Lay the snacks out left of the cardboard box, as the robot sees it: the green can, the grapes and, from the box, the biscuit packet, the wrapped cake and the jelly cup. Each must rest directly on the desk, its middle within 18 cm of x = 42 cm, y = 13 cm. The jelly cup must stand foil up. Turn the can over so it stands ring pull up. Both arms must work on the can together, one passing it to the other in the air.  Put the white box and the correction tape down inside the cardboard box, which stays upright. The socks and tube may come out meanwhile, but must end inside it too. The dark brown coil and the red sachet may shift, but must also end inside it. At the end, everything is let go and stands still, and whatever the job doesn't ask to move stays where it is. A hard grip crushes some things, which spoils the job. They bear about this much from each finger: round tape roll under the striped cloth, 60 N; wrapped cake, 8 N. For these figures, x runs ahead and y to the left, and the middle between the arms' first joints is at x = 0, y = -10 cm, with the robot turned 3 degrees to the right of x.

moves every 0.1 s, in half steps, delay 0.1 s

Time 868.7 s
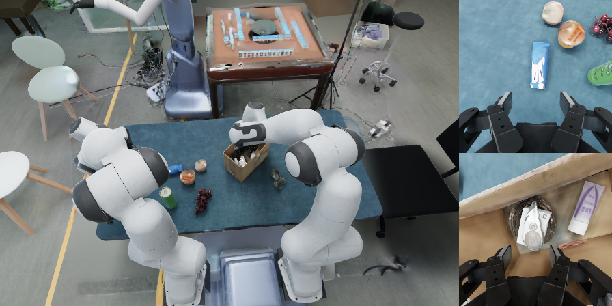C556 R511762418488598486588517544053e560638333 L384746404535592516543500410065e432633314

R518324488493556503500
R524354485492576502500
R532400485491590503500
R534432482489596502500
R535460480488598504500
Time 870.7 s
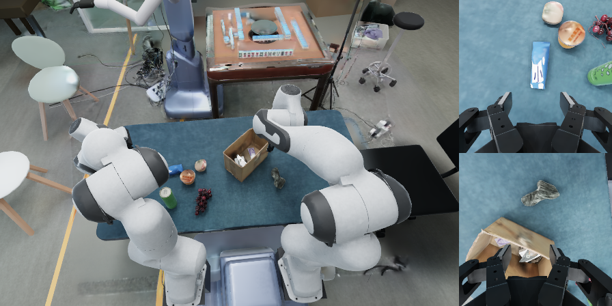C556 R542730409493600502460499408054e561629295 L384746404535592516543500410065e432633314

R545540487496596492511
R545552487494596491500
R542586487493592493500
R541616489494586494500
R528640494495558497500
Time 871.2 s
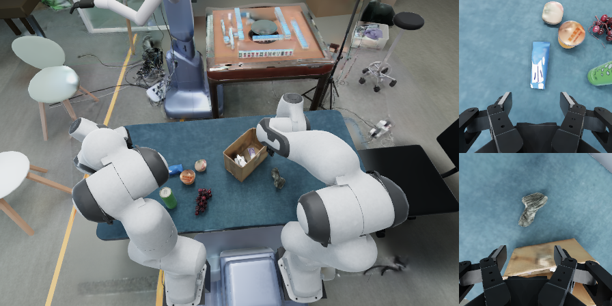C556 R550740405500600502414501450065e560629297 L384746404535592516543500410065e432633314

R513654502496534499500
R499634509495514504500
R491608513494506506500
R491566518496502507500
R492536519
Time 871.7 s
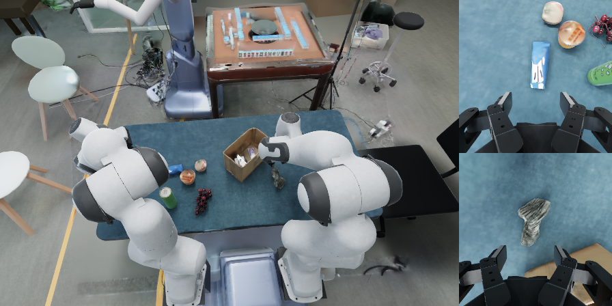C556 R553762403501600500407501463065e562629307 L384746404535592516543500410065e432633314

R492516519
R493506517
R493506517
R493506517
R493506517
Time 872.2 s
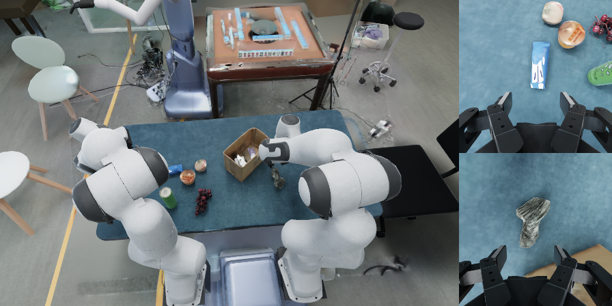C556 R553763404501600501407501463065e563630310 L384746404535592516543500410065e432633314

R493508514
R495508511
R497508505
R499504502
hold
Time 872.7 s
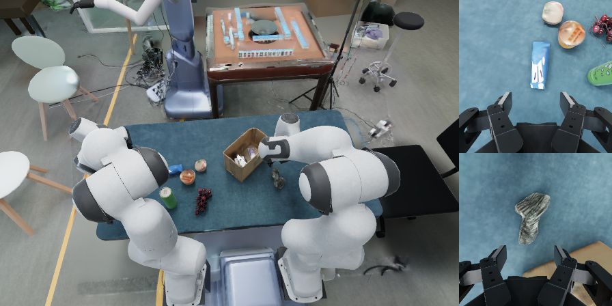C556 R552764406499600500407499463065e564630313 L384746404535592516543500410065e432633314

R501496498
R502496497
R502496497
R502496497
R502496497
R502496497
R502496497
R502496497
R507520490501518498500
R510542485501534498500
R513582480501546498500
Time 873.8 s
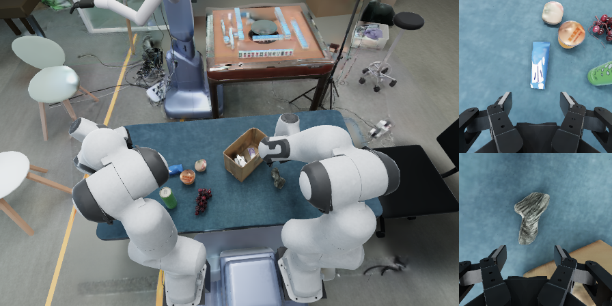C556 R552765406500600500405500469065e565631316 L384746404535592516543500410065e432633314

R513618477499548502500
R508636481498534503500
R502642489496520507500
R498620496496510507500
R494598501496506507500
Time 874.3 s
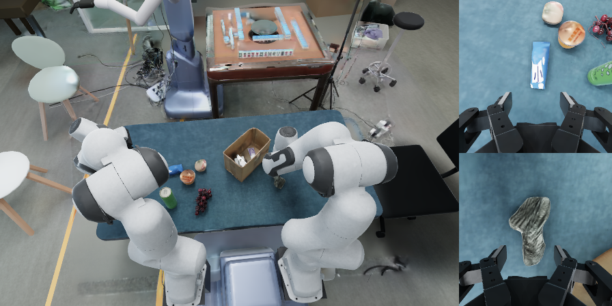C556 R555784402502600501401502488065e569634326 L384746404535592516543500410065e432633314

R491562506497502505500
R491534511
R491516513
R493508510
R494508508
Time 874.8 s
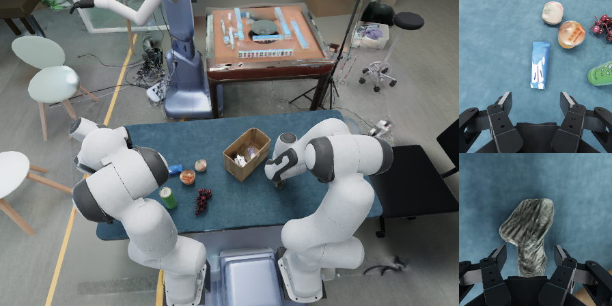C556 R555790402500600500401500489065e573638335 L384746404535592516543500410065e432633314

R497510505
R498510503497502501460
R499510502497502501460
R500506500498500499460
R500504500500500500460
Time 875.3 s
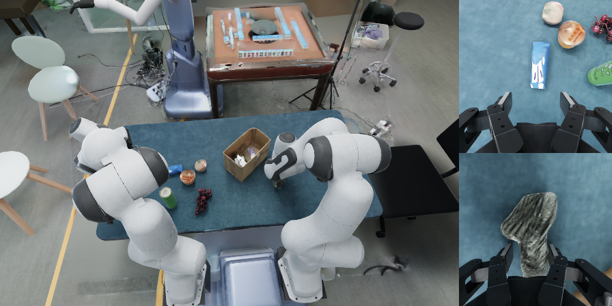C556 R554791403500600500401500490035e572639336 L384746404535592516543500410065e432633314

R501500498500500500465
R499498497500500500477
R501496498500500500480
R500496500500500500480
R500496500500500500480
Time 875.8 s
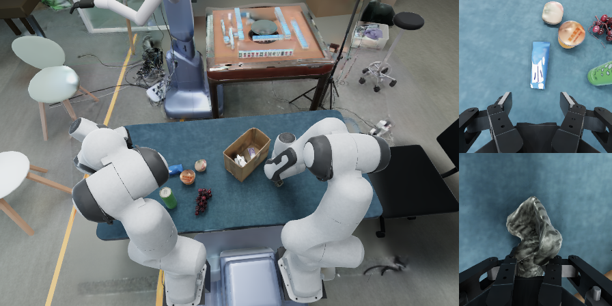C556 R554792403500600500401500490020e572639336 L384746404535592516543500410065e432633314

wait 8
R499476497
R501452498
R502406497
R507364497
R503330507504496498490
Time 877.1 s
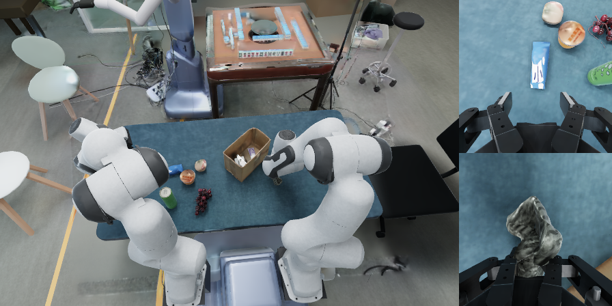C556 R552784404498600498400498491020e570636329 L384746404535592516543500410065e432633314

R497314512508494496490
R476322532511492495490
R457338551512490496490
R427376577516488498490
R407410597516486501490
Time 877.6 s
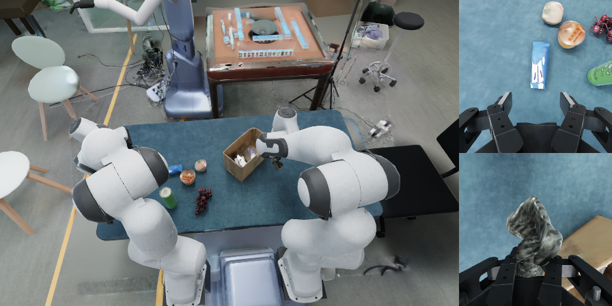C556 R547752412502600505401503487020e562630311 L384746404535592516543500410065e432633314

R394450612515486503490
R390476622515486503490
R400500621512486503490
R407514618511488502490
R429520599508492503490
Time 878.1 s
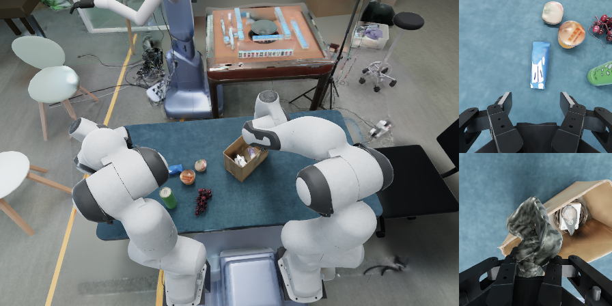C556 R528741430501599517403505477020e562631316 L384746404535592516543500410065e432633314

R447520580505494503490
R466518554505496503490
R484514535
R494510523
R499508516
